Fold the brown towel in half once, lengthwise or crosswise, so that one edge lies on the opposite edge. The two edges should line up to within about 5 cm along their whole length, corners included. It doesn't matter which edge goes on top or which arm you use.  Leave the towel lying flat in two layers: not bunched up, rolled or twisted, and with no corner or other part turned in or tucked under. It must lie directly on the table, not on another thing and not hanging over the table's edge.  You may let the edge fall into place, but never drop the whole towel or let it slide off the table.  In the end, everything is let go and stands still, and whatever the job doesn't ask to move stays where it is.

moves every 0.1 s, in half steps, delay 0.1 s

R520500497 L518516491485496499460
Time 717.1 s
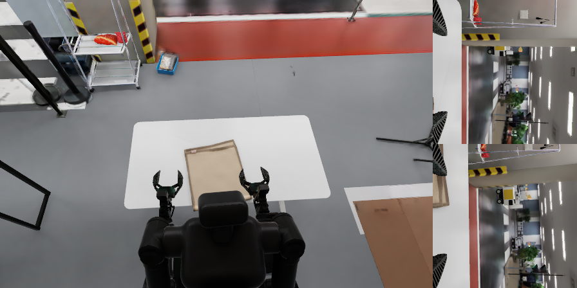C560 R549811398486506599599505513095e565789249 L438813394499499600600498501095e448792246

R540500494 L536534481470492498460
R551500494e565492498 L549530476466492495460e489482468
R551498494e580490499 L549530476466492495475e474488480
R547500494 L555528476467496497491
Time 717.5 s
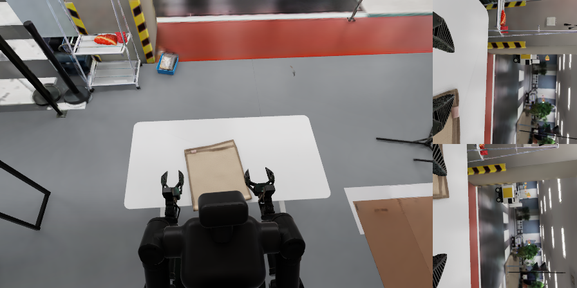C560 R557811397487506599599506513095e571788248 L443821391492520598600497509056e449790243

R548504491 L555530476466494495500
R549504493e561482499 L549530478466492495500e504510518
R550504493e573478503 L549524482468492494500e496518531
R526504495 L532506495484498497500
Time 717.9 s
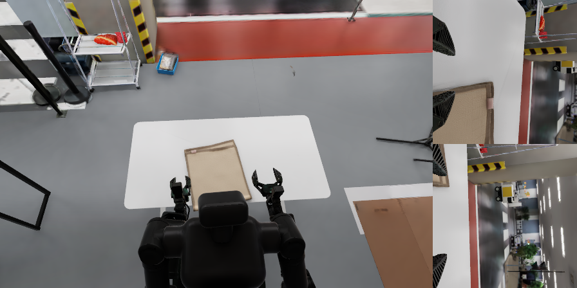C560 R567810396487505599599506513095e582786248 L453830385487546588599497516051e450790244

R524504496 L528504496486498497500
R528502496e537486502 L527522486478496497500e506516534
R532504495e542484504 L531512493482496496500e501518538
R516504496 L515502501492498501500
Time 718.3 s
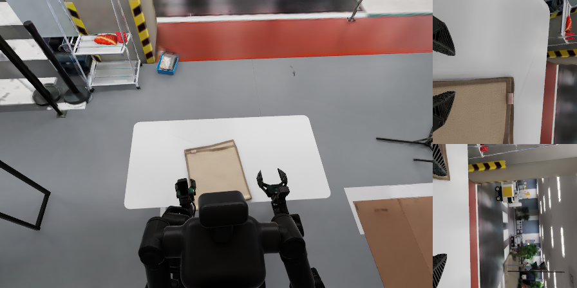C560 R573810395487505599599506513095e589783248 L459834382486559579598498519051e451793249

R514504497 L515502501494498500500
R516502496 L517510494489498500500e496510525
R516502496 L518508496489498498500e489512527
R514502497 L510506499491500499500
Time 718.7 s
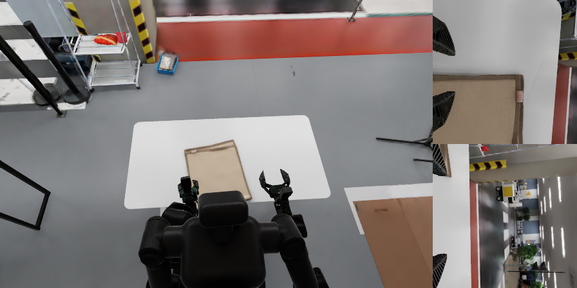C560 R576811395487506599599506513095e592782249 L462836380485565574598499521051e452795253

R512502498e518492502 L508506499494498500500
R512502498e518492502 L508508497494496500500
R512504498 L511510496491498499500e489508523
R509502497 L510506499493500498500e478508523
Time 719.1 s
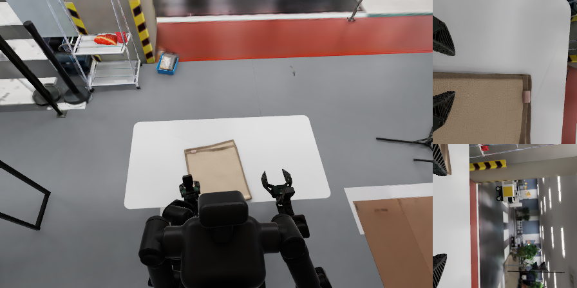C560 R578811395486506599599506513095e595781249 L464837379484570570597499523051e453796257

R504502499 L499500504
hold
hold
hold
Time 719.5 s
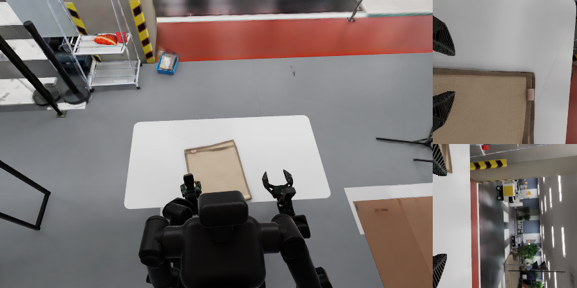C560 R579811394487506599599505513095e595780249 L465838379484571569597499523051e450797260

L495518510
L492534520500502500500
L492532518e455504518
L491526512e448502516
L496524508
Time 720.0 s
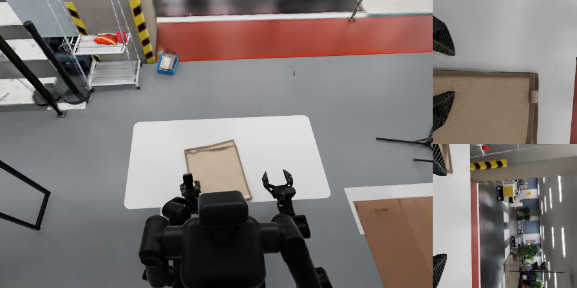C560 R579811394486506599599505513095e595780249 L463843382485571569597499522051e446798262

L503522503500504500500
L503518503e465498510
L499516504e460498514
L499512504
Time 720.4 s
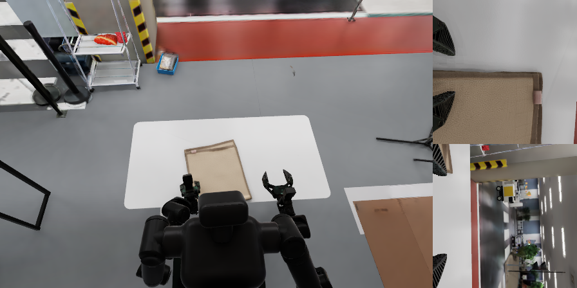C560 R579811394486506599599505513095e595780249 L463847383486571569598499521051e439798263

L503510501
L504512499
L504514499e472496510
L503508497500500500460e472496512
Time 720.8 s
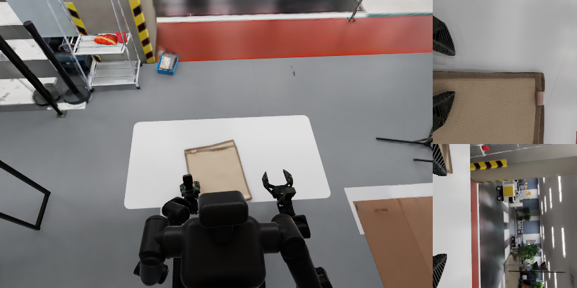C560 R579811394486506599599505513095e595780249 L463849384486571569598499521051e437797265

L502504499499502503460
L501504497498500501460
L498508494498500501476
L502508493498500501489
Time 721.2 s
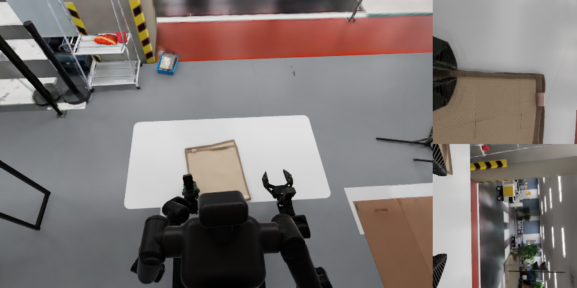C560 R579811394486506599599505513095e595780249 L463849385485570570598499521010e434797266

L502508495498500501492
L502506495498500501492
L502506495498502501492
L502504495
L503504497
L501504497
L501504497
L501504497
L501504497
L501504497
L501504497
L501504497
L501504497
L501504497
L501504497
L501504497
L501472497499500498492
L500440500501500496492
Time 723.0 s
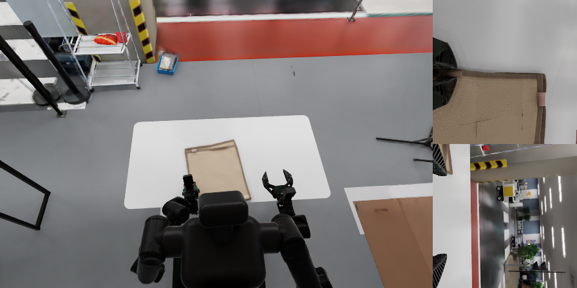C560 R579811394486506599599505513095e595780249 L463849384485571569598500521009e434797266

L493402517504498492492
L487382530507498491492e492506537
L488370545509498490492e491508558
L489374546508498493492
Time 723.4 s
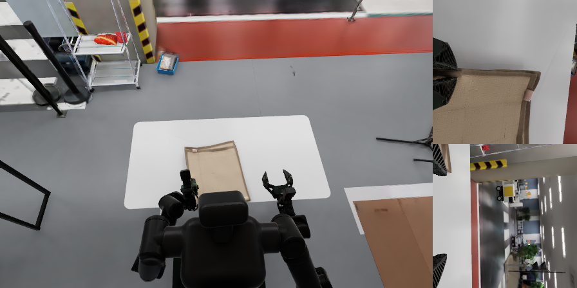C560 R579811394486506599599505513095e595780249 L464834384490573568598495520009e435798271

L513380555510496492492
L533390556510496492492
L553418547508498493492e514498582
L556442537506498494492e494494566
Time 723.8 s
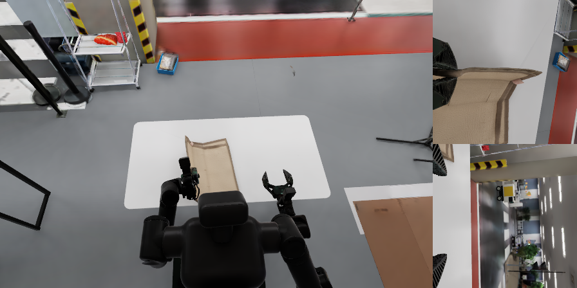C560 R579811394486506599599505513095e595780249 L468814392493572569597489521009e442800285

L563458526505502496492
L541468519
L544478516
L555484518503498497492
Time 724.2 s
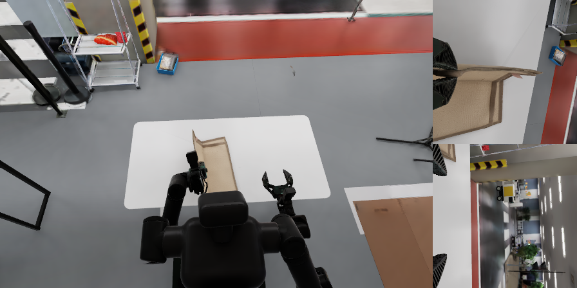C560 R579811394486506599599505513095e595780249 L478808396494571571597487520009e444799294

L576482517504500492492
L543486512
L545496512
L555508518503498497492
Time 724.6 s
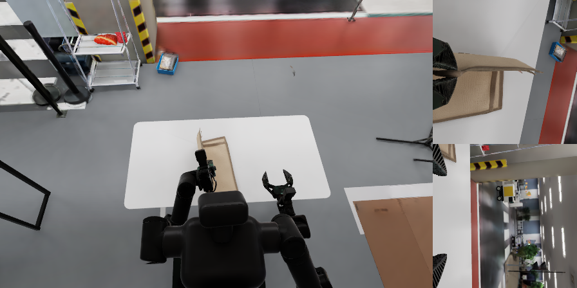C560 R579811394486506599599505513095e595780249 L489807398496570571597485521009e453799297

L572512517502502495492e497494527
L542504510e482494528
L534514511
L544526516503498497492
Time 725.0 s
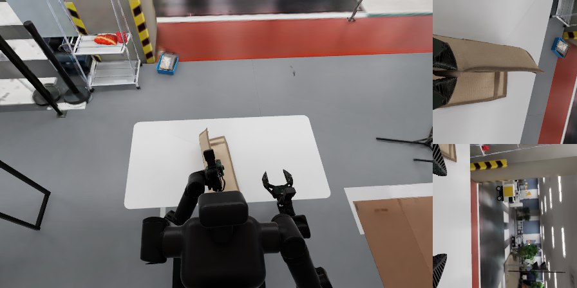C560 R579811394486506599599505513095e595780249 L500811401497570571596483521009e452798300

L560534514
L537516508e485494524
L535520509e478492529
L538530518
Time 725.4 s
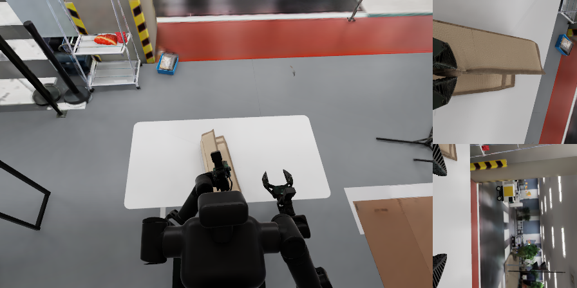C560 R579811394486506599599505513095e595780249 L509818402498570571596481521009e453798302

L553542513503502497492
L533520509
L529524509e494492525
L539534514e501490532
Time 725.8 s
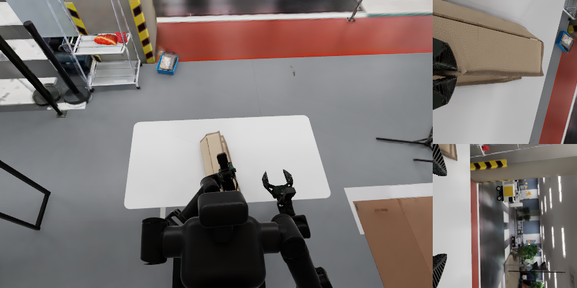C560 R579811394486506599599505513095e595780249 L517825404500570571596480520009e454797304

L541542515
L527524511
L522516509
L519516512e497490527
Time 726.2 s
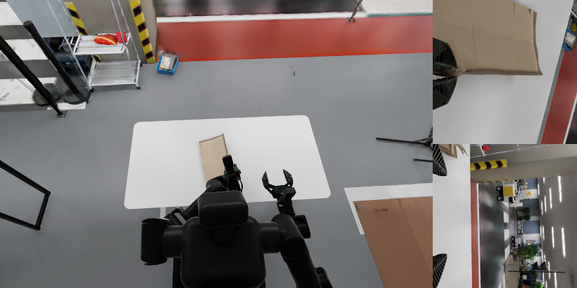C560 R579811394486506599599505513095e595780249 L523834405499570571596480520009e456796307

L520516510e494488530
L513510512
L512506510
L512502509
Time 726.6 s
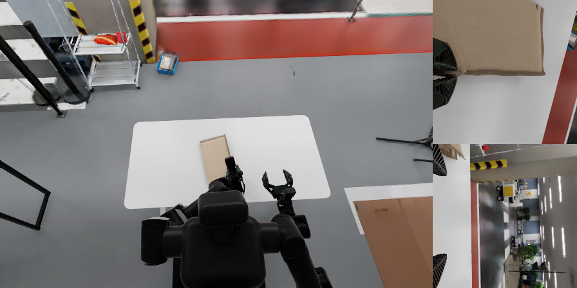C560 R579811394486506599599505513095e595780249 L526839406499570571596480520009e456794311

L512500509e495490523
L512500509e492488526
L507500513
L507502508
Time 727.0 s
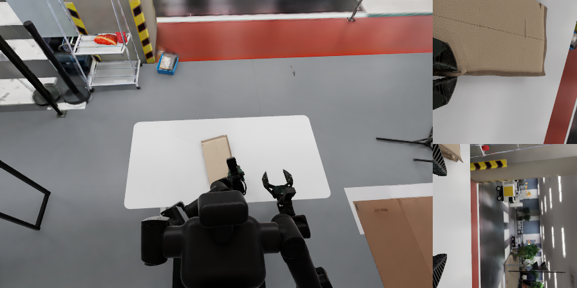C560 R579811394486506599599505513095e595780249 L529841406499570572596480520009e456793314

L505498507
L504494505e495496510
L504492505e495496510
L501494504
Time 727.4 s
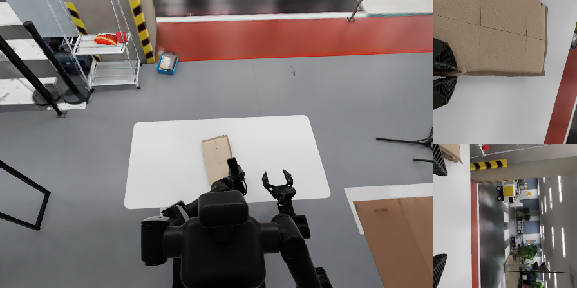C560 R579811394486506599599505513095e595780249 L529842407499570572596480520009e457793315

L499494504
L499494504
L499494504
L499494504
L501496502
hold
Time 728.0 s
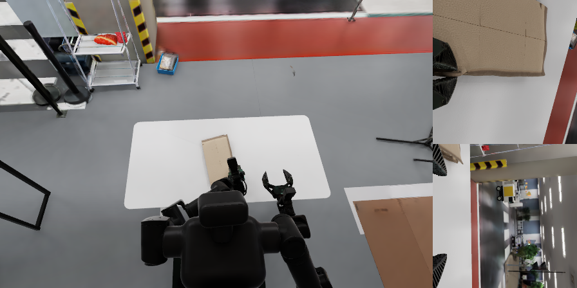C560 R579811394486506599599505513095e595780249 L529842407500569572596480520009e456793315

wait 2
L501498502499500498514
L500500500499500498514
L500500500500500500512
L500500500500500500505
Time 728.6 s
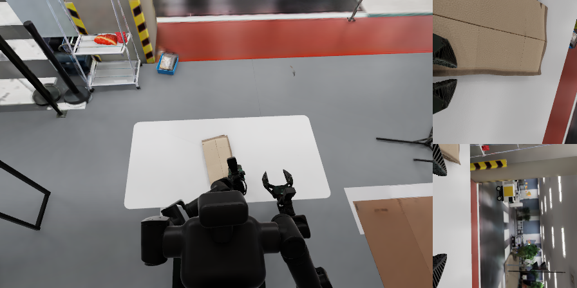C560 R579811394486506599599505513095e595780249 L529841407500569572596479520019e456793315

hold
hold
hold
hold
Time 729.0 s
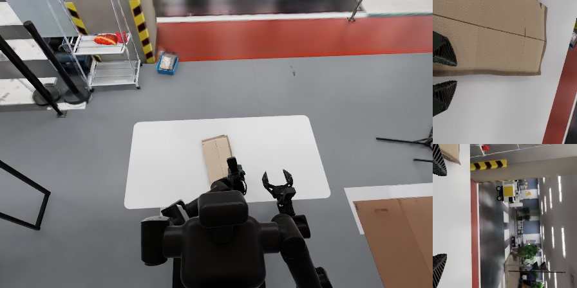C560 R579811394486506599599505513095e595780249 L529841407500569572596479520022e456792315

L495470498500500500529
L492440494500500500529
L469418485502500499521
L447412470502500499508
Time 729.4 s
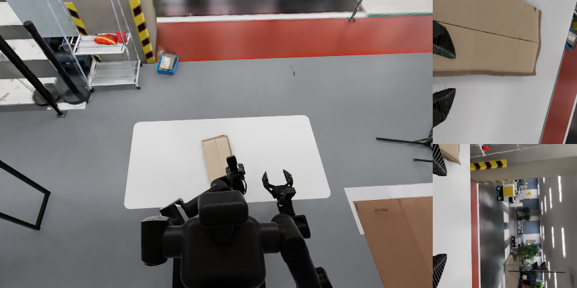C560 R579811394486506599599505513095e595780249 L527834406500570572596480520045e453792316

L449438471
L466468476e454500497
L474486480e463498498
L480486486
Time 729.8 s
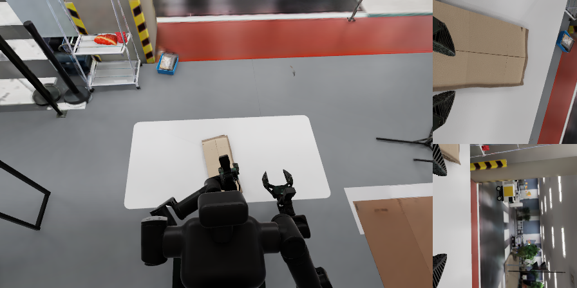C560 R579811394486506599599505513095e595780249 L518824400499570572596479521050e444793315

L485488488
L486494490
L486496490
L488494491
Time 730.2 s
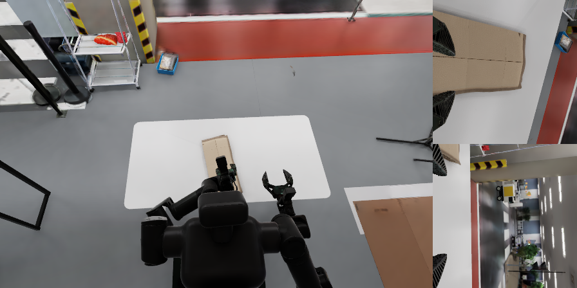C560 R579811394486506599599505513095e595780249 L515821398500569572596479520050e440793314

L488494491
L488494491
L492498494
L497500497
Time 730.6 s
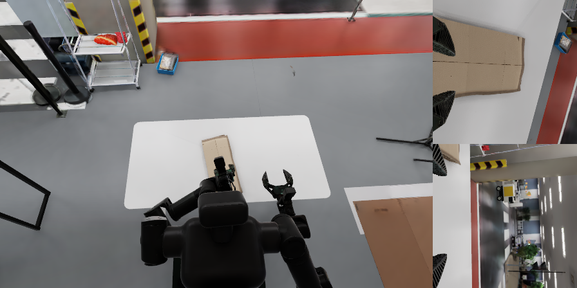C560 R579811394486506599599505513095e595780249 L513820397500569572596479520050e438793313

hold
hold
hold
hold
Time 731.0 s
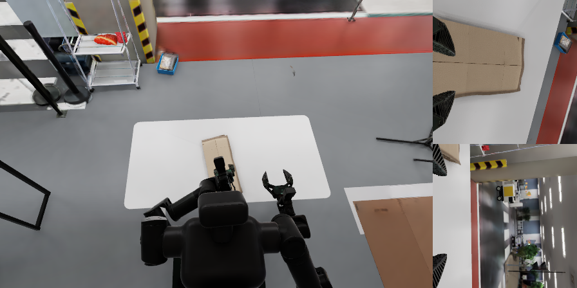C560 R579811394486506599599505513095e595780249 L513820397500569572596479520050e437793313

hold
hold
hold
hold
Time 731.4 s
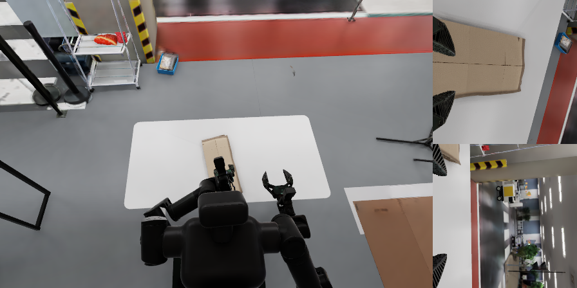C560 R579811394486506599599505513095e595780249 L513820397500569572596479520050e437793313

hold
hold
hold
hold
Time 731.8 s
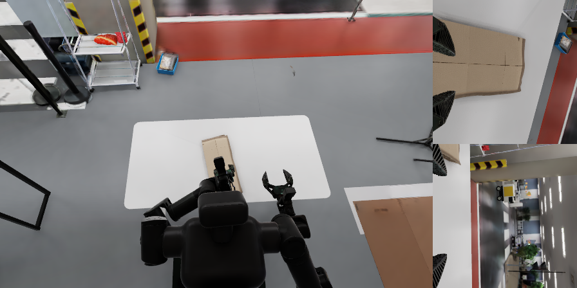C560 R579811394486506599599505513095e595780249 L513820397500569572596479520050e437793313

done
